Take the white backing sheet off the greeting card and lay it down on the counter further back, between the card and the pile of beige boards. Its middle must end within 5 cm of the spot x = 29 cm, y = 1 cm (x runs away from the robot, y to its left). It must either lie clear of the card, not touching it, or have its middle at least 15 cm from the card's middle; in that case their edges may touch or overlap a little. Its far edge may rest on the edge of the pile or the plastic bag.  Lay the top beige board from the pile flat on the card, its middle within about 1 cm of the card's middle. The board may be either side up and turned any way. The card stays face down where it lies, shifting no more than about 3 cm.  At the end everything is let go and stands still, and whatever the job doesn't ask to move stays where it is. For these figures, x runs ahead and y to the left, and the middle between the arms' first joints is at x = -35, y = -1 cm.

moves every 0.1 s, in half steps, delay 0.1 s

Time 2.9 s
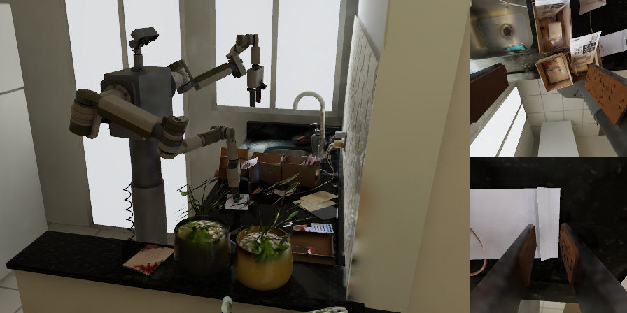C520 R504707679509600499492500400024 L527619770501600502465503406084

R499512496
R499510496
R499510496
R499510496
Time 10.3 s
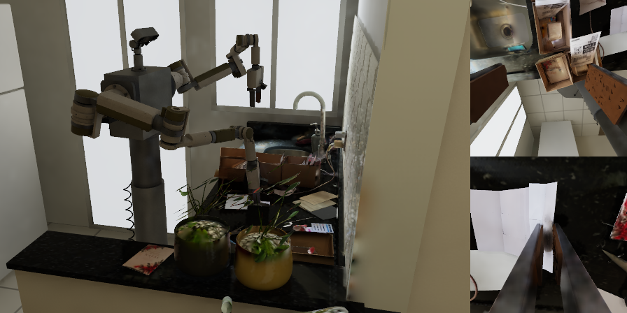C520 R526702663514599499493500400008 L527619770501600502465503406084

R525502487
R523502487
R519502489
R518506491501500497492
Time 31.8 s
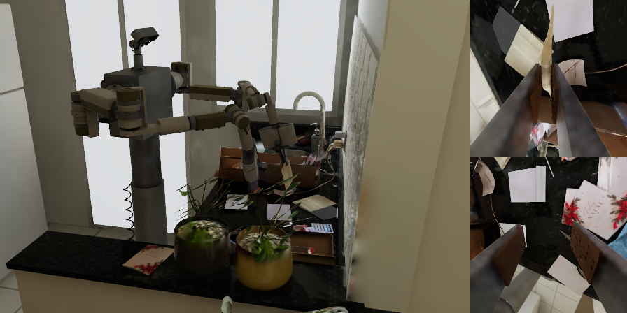C520 R521666629517591537496538408049 L557669692528596499410527533009

L473504491500486500492
L476504492500488500492
L476506492500490500492
L474508493501490502492
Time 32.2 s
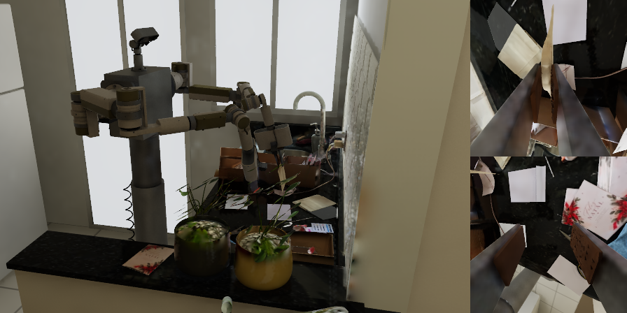C520 R521666629517591537496538408049 L552670690528596502407527524009

L472510493501490502492
L471510491501490502492
L474508493501490502492
L475510494500494504492
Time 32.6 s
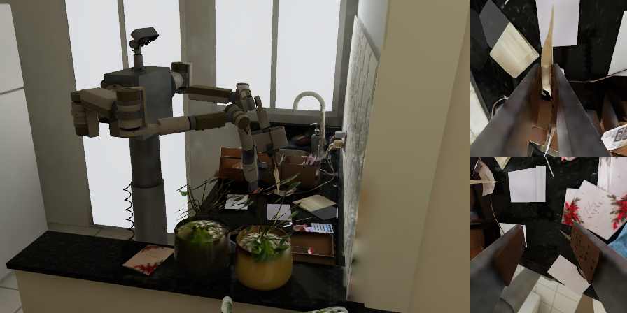C520 R521666629517591537496538408049 L547672689527596504405526516009

L475512496501496508492
L473512497501498508492
L473514495501498508492
L473514497501498508492
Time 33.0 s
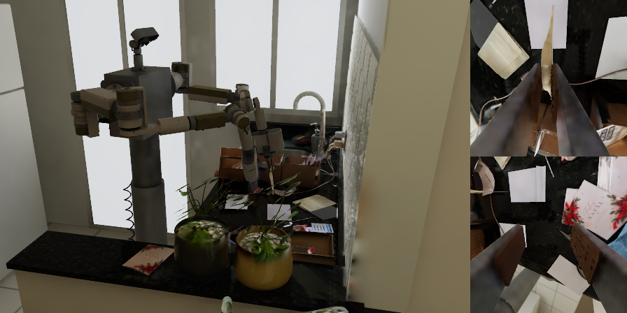C520 R521666629517591537496538408049 L541674688522597506403521514009

L473514497501498508492
L474514499501498508492
L482510498
L482510498501498504492
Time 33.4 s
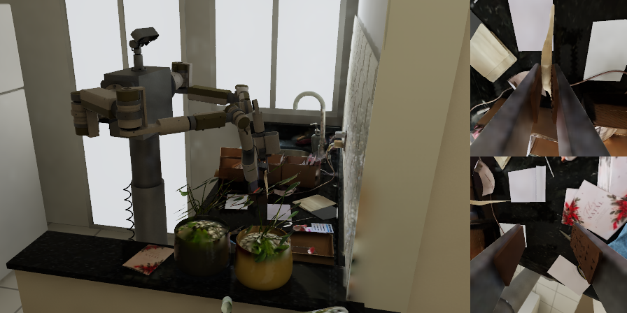C520 R521666629517591537496538408049 L536677687516599506402515513009

L478514499500498506492
L474516499501498508492
L477516500501496508492
L477516500501498508492
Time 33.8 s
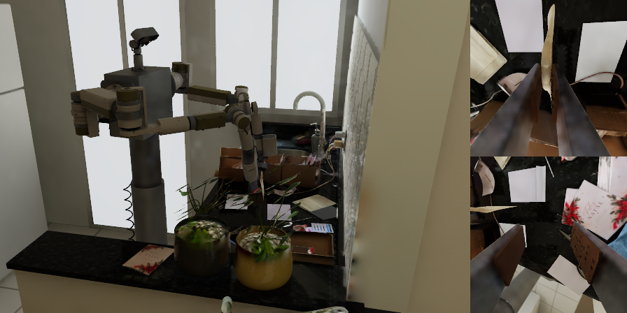C520 R521666629517591537496538408049 L531680687511599507401511511009

L475516501501498508492
L475516501501498508492
L478516499500498506492
L478516499
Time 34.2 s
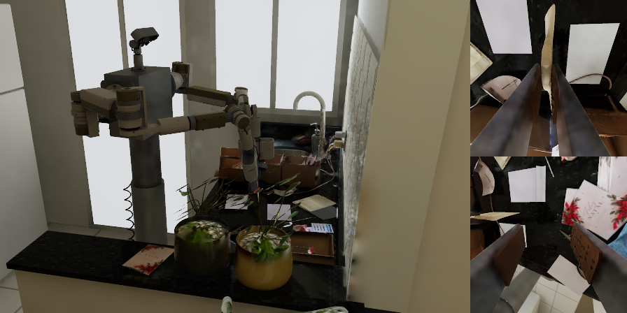C520 R521666629517591537496538408049 L526683687505600508401505509009

L477518502501500504492
L477520502
L478520499501498502492
L479520501
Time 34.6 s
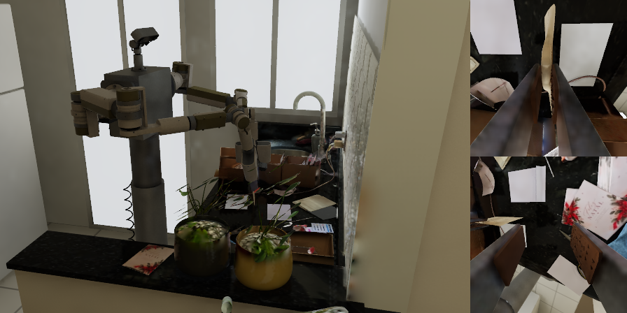C520 R521666629517591537496538408049 L522687688503600509400502508009

L477518502500500504492
L477518500
L481518501
L479512501
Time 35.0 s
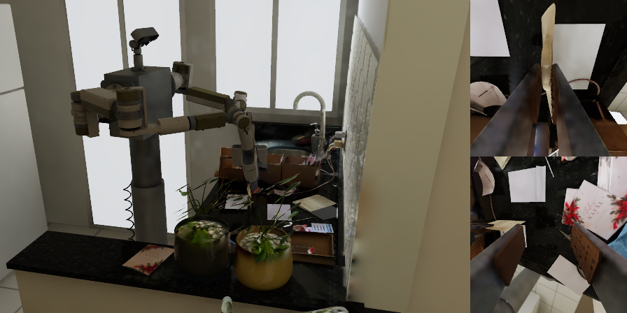C520 R521666629517591537496538408049 L517691688501600509400500508009

L479508501
L482506502
L484506502
L485504501
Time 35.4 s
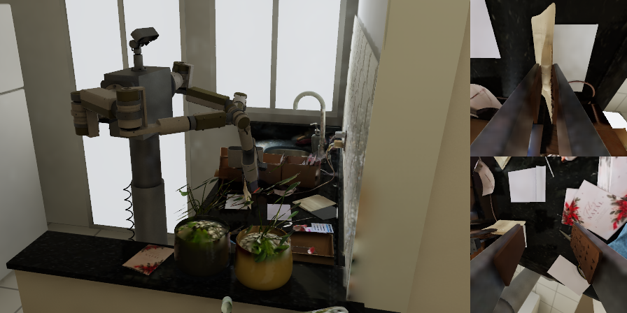C520 R521666629517591537496538408049 L513692688501600508400500508009

L485504501
L487504500
L487504500
L490504502
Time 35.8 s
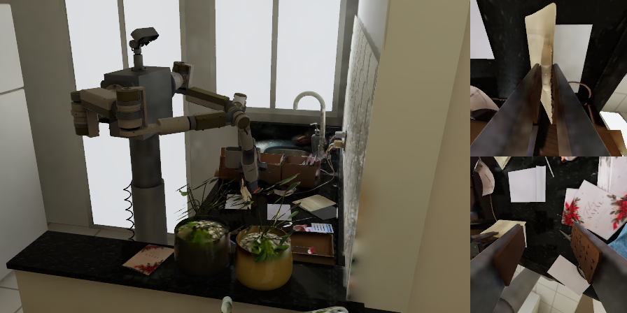C520 R521666629517591537496538408049 L510693688501600508400500508009

L492502501
L492502501
L492502501
L494502500
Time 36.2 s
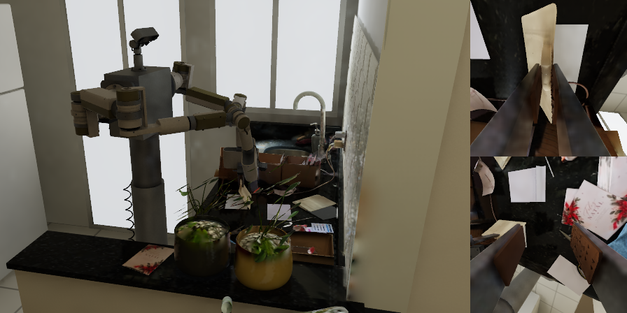C520 R521666629517591537496538408049 L508693688501600508400500508009

L494502500
L494502500
L494502500
L496502500
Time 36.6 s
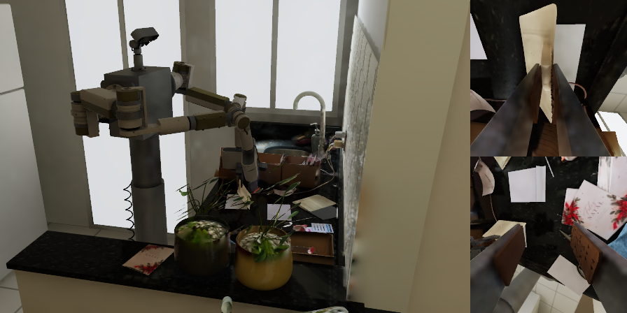C520 R521666629517591537496538408049 L507694688501600508400500508009

L496502500
L496502501
L494502502
L494502500
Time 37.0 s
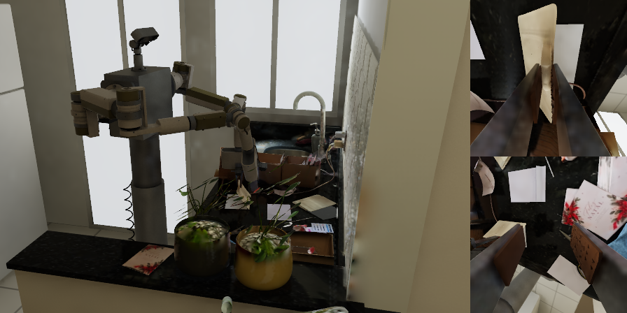C520 R521666629517591537496538408049 L506694688501600508400500508009

L496502500
L496502500
L496502500
L496502500
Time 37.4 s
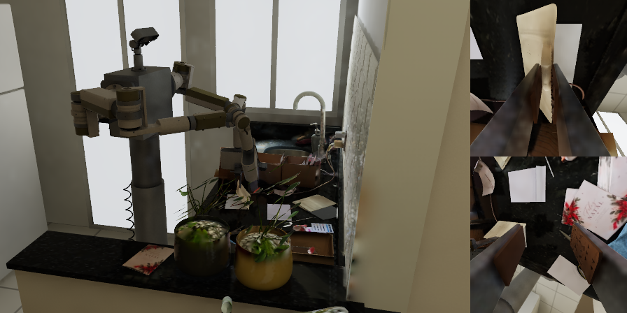C520 R521666629517591537496538408049 L506694688501600508400500508009

hold
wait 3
L489502504
L477506508500498500492
L473508508
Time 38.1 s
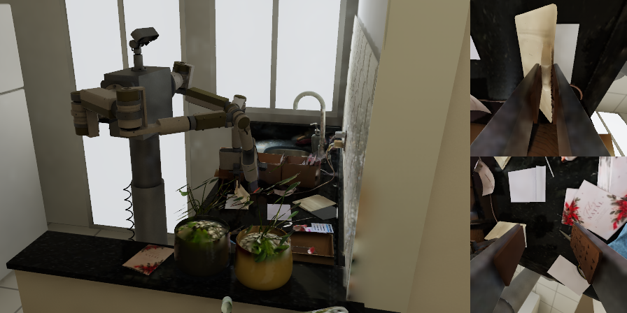C520 R521666629517591537496538408049 L504695689501600508400500507009

L481506505
L484510504
L484518502
L479522501
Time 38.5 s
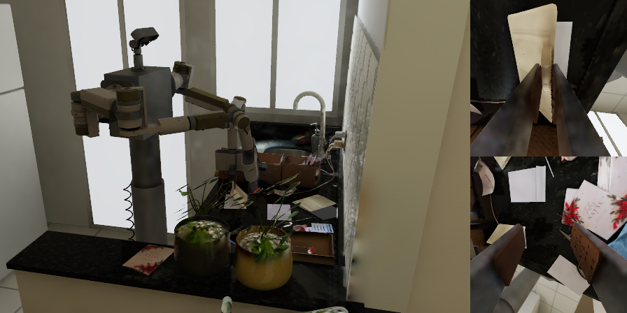C520 R521666629517591537496538408049 L499697690501600508400500507009

L485516501
L488516502
L488520502
L485522501
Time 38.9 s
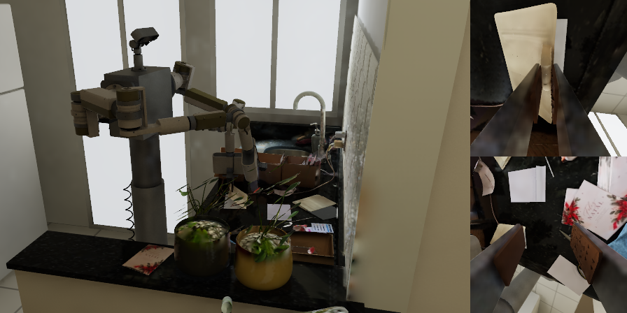C520 R521666629517591537496538408049 L497701690501600508400500507009

L487520500
L492518501
L494518500
L494516500
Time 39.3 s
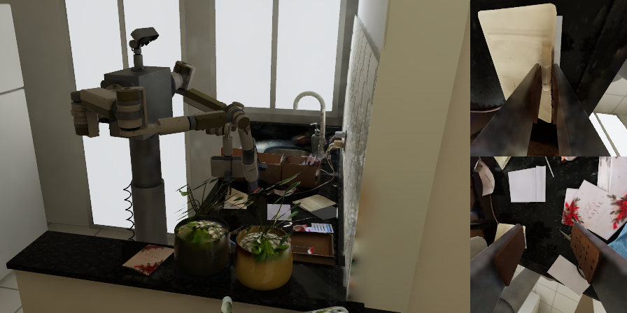C520 R521666629517591537496538408049 L494705691501600509400500507009

L494514500
L496514500
L496512501
L496508501
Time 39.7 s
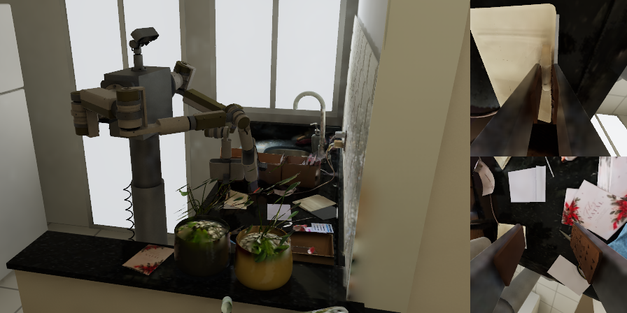C520 R521666629517591537496538408049 L493708691501600509400500507009

L498508501
L500510500
L500508500
L497508499
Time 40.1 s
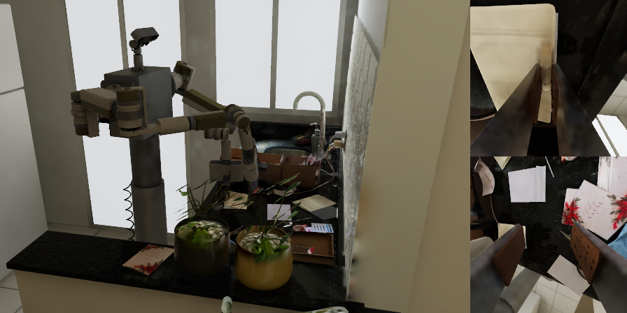C520 R521666629517591537496538408049 L493709691501600509400500507009

L497508499
L498506501
L500504500
L500504500
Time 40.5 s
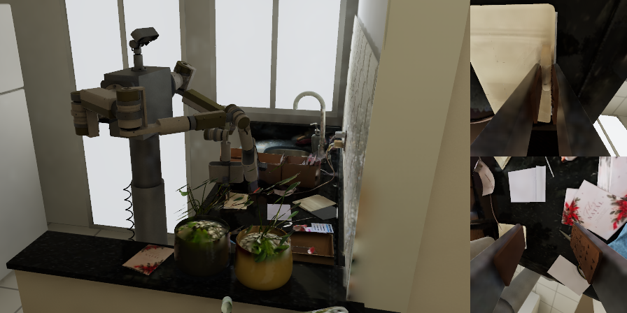C520 R521666629517591537496538408049 L493711691501600509400500507009

L500506500
L498506501
L500506500
L500504500
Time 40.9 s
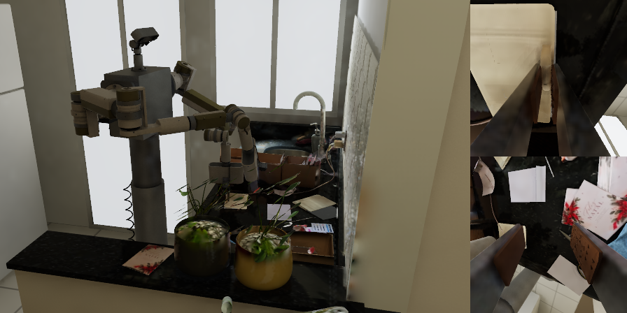C520 R521666629517591537496538408049 L493712691501600509400500507009

L500504500
L500504500
L500506500
L498506501
